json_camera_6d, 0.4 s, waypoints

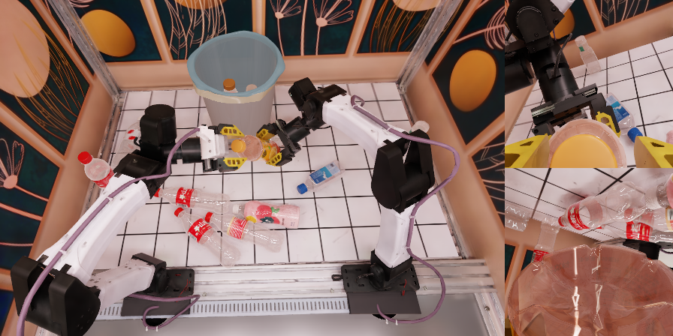R 33 -45 790, -77 52 37, 46 85 -23, 56. L -27 -47 652, 96 -8 27, 11 99 -9, 48. Camera 855, -2 -49 -87
{"right": {"position": [0.033, -0.045, 0.790], "rotation": [0.435, 0.010, 0.900, 0.465, 0.854, -0.234], "gripper": 0.056}, "left": {"position": [-0.027, -0.047, 0.652], "rotation": [0.259, -0.120, -0.958, 0.105, 0.990, -0.095], "gripper": 0.048}}

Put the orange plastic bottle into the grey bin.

{"right": {"position": [0.033, -0.045, 0.791], "rotation": [0.437, 0.010, 0.900, 0.466, 0.853, -0.235], "gripper": 0.045}, "left": {"position": [-0.026, -0.049, 0.649], "rotation": [0.258, -0.110, -0.960, 0.111, 0.990, -0.084], "gripper": 0.023}}
